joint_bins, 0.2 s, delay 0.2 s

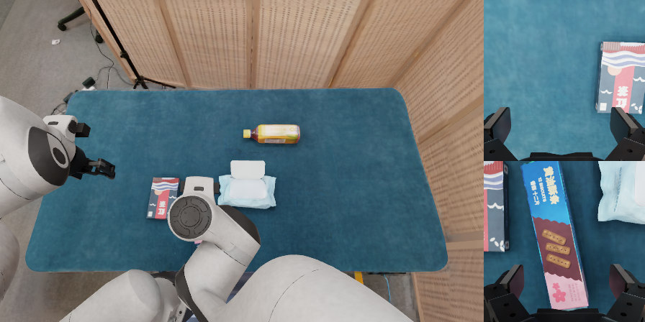R joints 28 -3 28 -152 -7 162 11, 263 140 145, 16 14 -98, 12 -98 -12, 74. L joints 48 -27 -18 -157 -11 131 -13, 318 439 223, 1 0 -100, 13 -99 0, 85. Camera 156 -5 867, 37 7 -93, 14 -99 -2

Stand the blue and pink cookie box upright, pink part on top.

127 139 129 131 79 133 161 223 128 128 128 128 128 128 128 255
